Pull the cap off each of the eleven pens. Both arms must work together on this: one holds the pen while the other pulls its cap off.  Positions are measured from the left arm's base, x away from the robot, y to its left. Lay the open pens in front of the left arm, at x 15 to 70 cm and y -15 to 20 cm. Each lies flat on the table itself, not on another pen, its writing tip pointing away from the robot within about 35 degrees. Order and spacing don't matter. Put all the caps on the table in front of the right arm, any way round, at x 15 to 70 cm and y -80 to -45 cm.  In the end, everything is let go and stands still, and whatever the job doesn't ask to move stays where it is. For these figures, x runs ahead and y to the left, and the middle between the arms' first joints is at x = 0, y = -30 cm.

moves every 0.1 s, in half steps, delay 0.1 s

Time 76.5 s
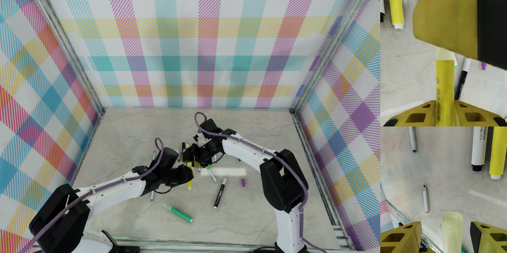C551 R492693354432574496574567496043 L497693338560574531578437501014

R505514510504504494500 L502494498
R505514510502504494500 L502494498
R505514510502504494500 L502494498
R505514510502504494500 L502494498
R504514508502504494500 L502494498
R504516508502504494500 L500494498
R504514508502504496500 L500494498
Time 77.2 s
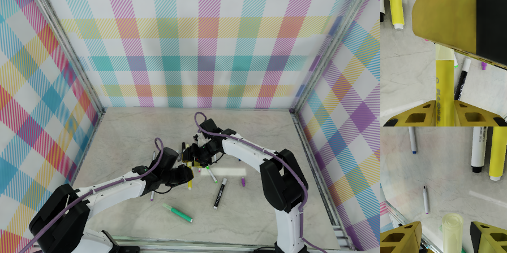C551 R492693355433574497574567495043 L497693338560574531578437501014

R504512506 L500494498
R504512506 L502494498
R504514504 L502494498
R504514504 L502494498
R506514504 L500494498
R506514504 L500494498
R506514504 L500494498
R506514504 L502494500
R506514504 L502494500
R506514504 L502494500
R504514502 L502492500
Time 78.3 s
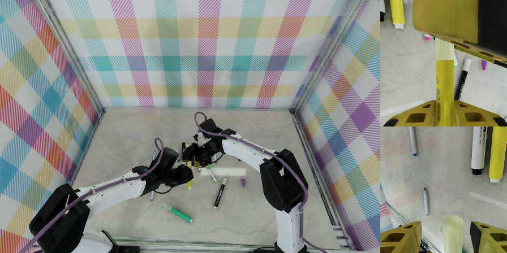C551 R492693355433574498574567495043 L496693338560574531578437501014

R504512502 L502494500
R504510500 L502494500
R504508498 L502492500
R504508498 L502492500
R502508498 L502492500
R502508498500500498460 L502492500
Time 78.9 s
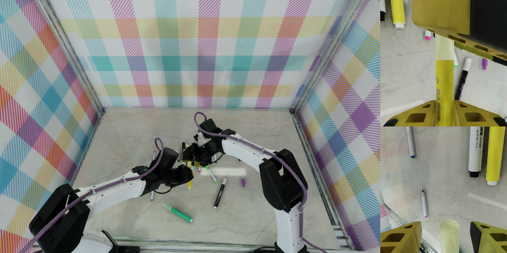C551 R492694356433575499575567495043 L496693337559574531578437501014

R504508496500500498460 L502492500
R504508496498500498479 L502492500
R502504496498500500488 L502492500
R502504496498500500488 L502492500
R502504496498500500488 L504494500
R502504496 L504494500
R502504496 L504494500
R505500510504502500490 L503500490498504500490
R505498524508504500490 L505506478492508500490
R508490542516508501490 L504514462486512501490
R511484559524510501490 L505522446480516503490
R514476579532514502490 L504530428474520503490
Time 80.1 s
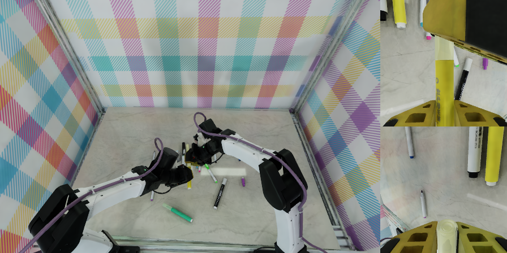C551 R492694356434575499575566496013 L496693337559574531578437502014

R517468597540518504490 L503538410466524506490
R520458617546522504490 L502544392458528506490
R527448639554526505490 L501550376452532507490
R581458622549522487490 L452550386459528522490
R631468591537518472490 L401548407472522540490
R663486519512506453490 L350532466497508552490
R673492469495496444490 L328524499511502557490
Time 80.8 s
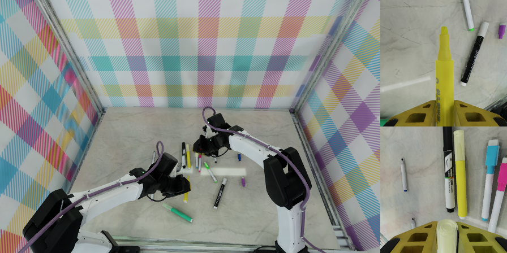C551 R504695370441579518579561496013 L491696325556582513582443501014

R681488442489492441490 L318530508515502565490
R689488432485490439490 L314538504514504571490
R692496426481490437490 L312542502514504573490
R694508418475490435490 L312542504514504573490
R674532417473490437490 L334560501514504569490
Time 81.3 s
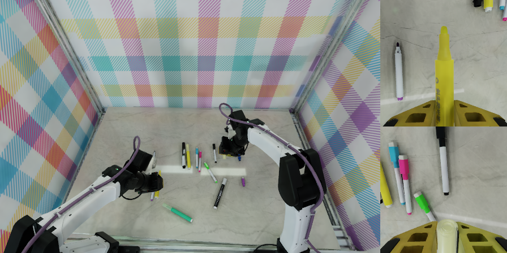C551 R536697367469594513595532493013 L461695330530591527595469500014

R654548418471490439490 L358576500511506565490
R603560434480490455490 L408590495505508550490
R562566455486490471490 L444588505506506534490
R537556472491492482490 L471568516507504522490
R523548489495494488490 L479560517505502516490
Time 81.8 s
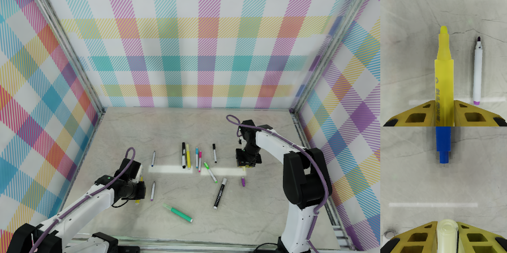C551 R555709356494600500600506493013 L442708328506595531600495497014

R520536495498496492490 L483544517505500512490
R517530489498496492490 L483538513505500512490
R517524487496498492490 L482536507503500512490
R517520485494498492490 L480536501499500512490
R517520485494498492490 L480538499497500512490
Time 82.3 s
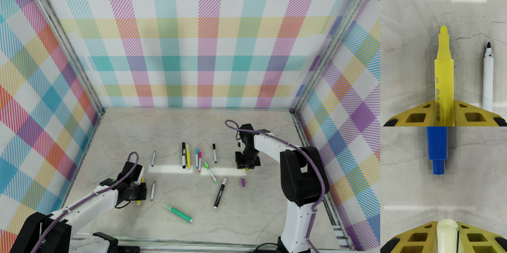C551 R556715358496600502600504494013 L442713330505594534600496496014

R517520483494498494490 L480538497497498512490
R517516481494498494490 L480534495497498512490
R515514479492498494490 L478528495497498512490
R515510481492498494490 L480524495497498512490
R517510479492498494490 L478524495497498512490
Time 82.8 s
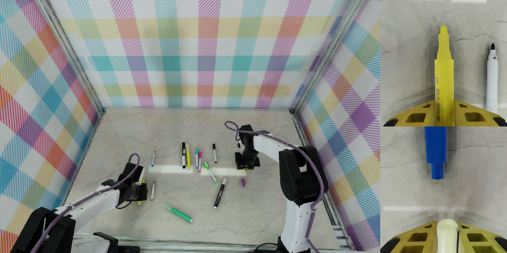C551 R556716358496600502600504494013 L442715331506594535600496496014

R517508479492498494490 L478524493497498512490
R517508479492498494490 L478524491495498512490
R517508479492498494490 L478524491495498512490
R515508479492498494490 L478524491495498512490
R517508479492498494490 L478524491495498512490
R517508479492498494490 L478524491495498512490
R517508479492498494490 L478524491495498512490
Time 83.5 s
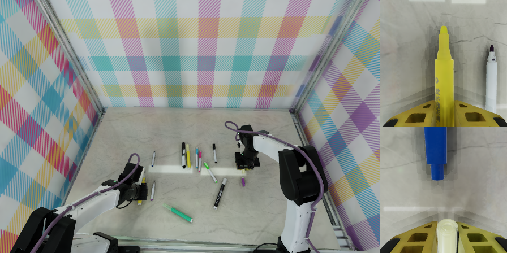C551 R556716358496600502600504494013 L442715331505593535600496496014

R517508479492498494490 L479520491495498510490
R517508479492498494490 L486512497498500508490
R515506483492498494490 L492504500
R511504487494498494490 L496502500
R507502488494498496490 L496502500
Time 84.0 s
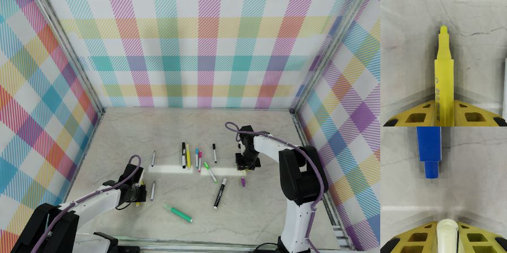C551 R557717357497600502600503495013 L440718330501594533600500496014

R505500488
R503500488
R503500488
R503500488
R503500488
R503500488
R503500488
R503500490
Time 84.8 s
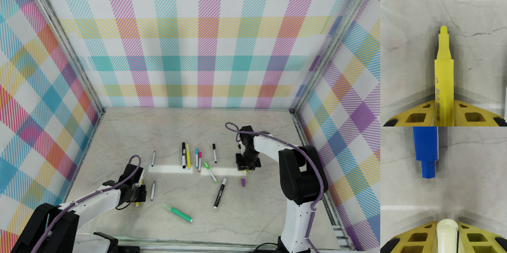C551 R557717357498600501600502495013 L440718330501594533600501496014

R502500492
R502500496
hold
hold
R500492502502500500516 L502494502502500498525
R500482504506500500516 L502486508506500498525
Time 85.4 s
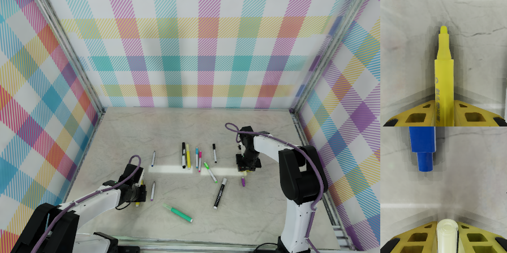C551 R558717356498600499600502496014 L440718330501594533600501496016

R499462512512500501514 L507454520522500493520
R497440518520502503500 L514424533535500488500
R499406524530500504500 L538384540549504481500
R502376530538500506500 L562364539555510477500
R545366524529502522500 L607390520537514476500
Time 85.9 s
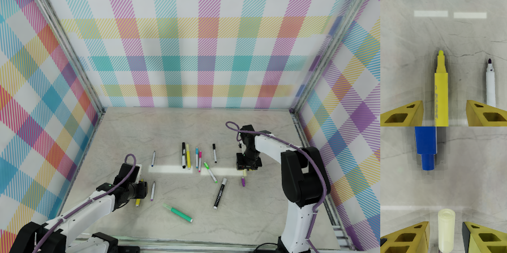C551 R558713357498600504600503496028 L441708334505587548600497495038

R587374511514502535500 L644418504519518477500
R612396500498500544500 L664446497501516482500
R600406495494494546500 L664464493493510486500
R561422489498484536500 L660472492489506491500
R539444484499482526500 L656474488490506493500
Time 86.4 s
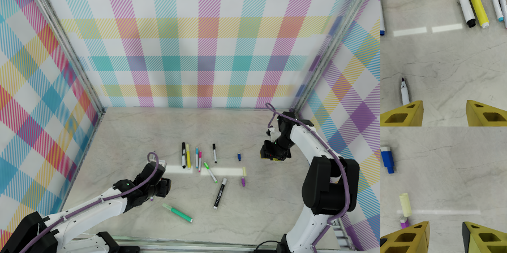C551 R582694359484598510598518488028 L470698334521583552597490477038

R505468486499484518500 L655474486492506494500
R490476495503488514500 L653476484492508496500
R482478507507492512500 L653480482490510501500
R485480513509494510500 L651482480490510503500
R487480515509496510500 L649486478490512505500
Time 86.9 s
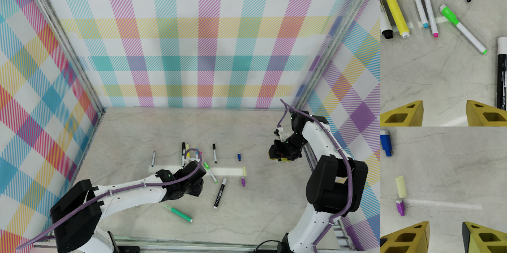C551 R586690355477597505597523493028 L503697333526585545594488467038

R487480517508498508500 L645492474490512507500
R489480519508500508500 L615518472489512513500
R489480519510500507500 L587542471487512519500
R489480519510500507500 L537562472485508523500
R489482519510500507500 L507568474485504523500
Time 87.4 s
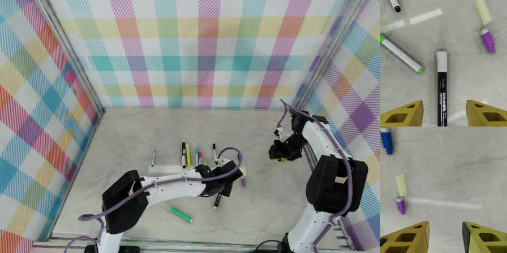C551 R586690355477597504597523494028 L529701331526588539591491459038

R489482519510500507500 L495542474489502517500
R489480519510500507500 L501514478492502508500
R489482519510500507500 L507494482
R489482519510500507500 L511488483
R489480519510500507500 L511488483
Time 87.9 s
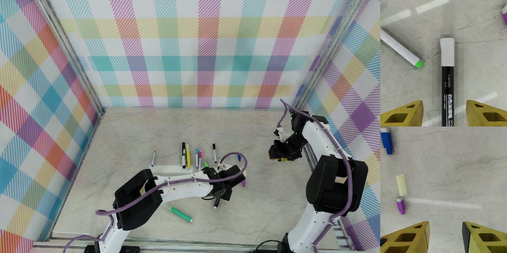C551 R586690355477597504597523494028 L528709330518592535591497459038

R489482519510500507500 L511488483
R489480519510500507500 L511490483
R489482519510500507500 L511490483
R489482519510500507500 L511490483
R489482519510500507500 L511490483
R489482519510500507500 L511490483
R489482519510500507500 L511490483
R491482519510500507500 L511490483
R493484516508500506500 L509494483
R497488512506500502500 L503500484
R498492508 L499504490
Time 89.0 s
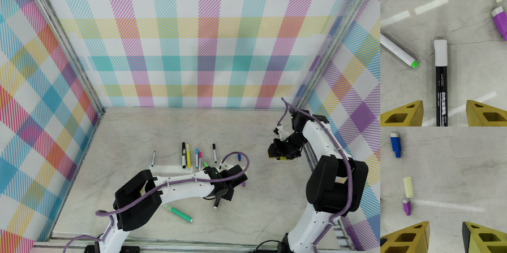C551 R584689356474596506596527495028 L529707329519592535591497458038

R500494506 L498504494
R500494506 L500504496
R500494506 L500504496
R500494506 L502504496
R500494506 L502504496
R500494506 L500504496
R500494506 L502504496
R500496504 L502502496
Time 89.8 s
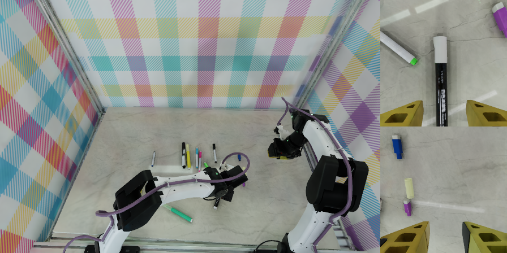C551 R584688357474596507596527495028 L529707329519592534591498458038

R498498502 L500504496
L502504496
L502504496
L504508494
L504514494496500500500
L506518494
L506520492494500500500
L508520492494500498500
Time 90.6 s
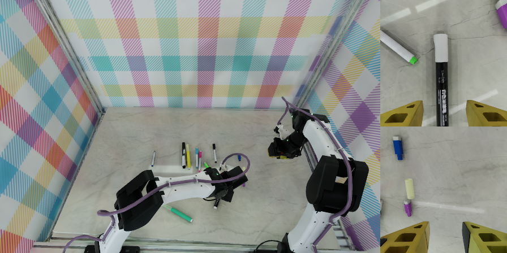C551 R584688357474596507596527495028 L529709328517593534591498458038

L508516492494500498500
L506514494
L506516494496498500500
L506516496
L504520496496498500500
